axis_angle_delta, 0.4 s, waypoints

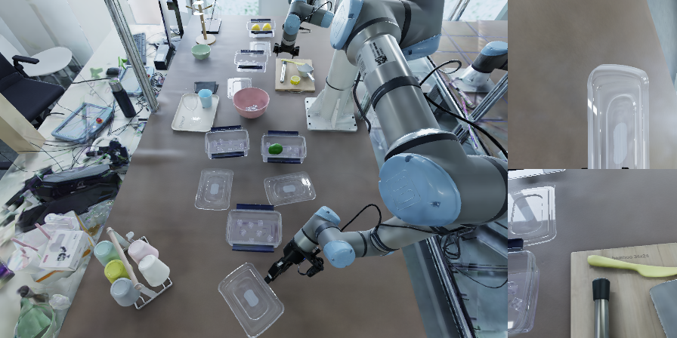R 247 -353 140, 2 -51 -86, -99 10 -8, 88. L 322 892 38, 58 49 -65, 50 41 76, 32. Camera 368 1123 1015, 3 -59 -81, -100 -4 0

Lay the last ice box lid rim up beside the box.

right position: 0.0 0.0 0.0
left position: -0.4 -0.3 3.5; rotation: 0.43 -0.50 -0.76 0.1; gripper: 7.3
